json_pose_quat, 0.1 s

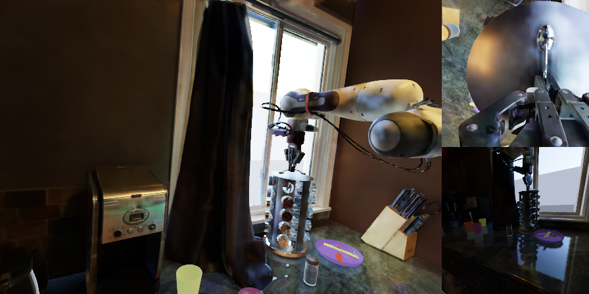R 699 -177 365, 0 0 -100, 95 -31 0, 8. Camera 52 587 523, 86 -51 -9, -50 -86 8
{"arm": {"position": [0.699, -0.177, 0.365], "rotation": [0.002, 0.809, 0.588, 0.001], "gripper": 0.008}}

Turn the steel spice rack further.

{"arm": {"position": [0.698, -0.179, 0.364], "rotation": [0.001, 0.808, 0.589, 0.000], "gripper": 0.036}}
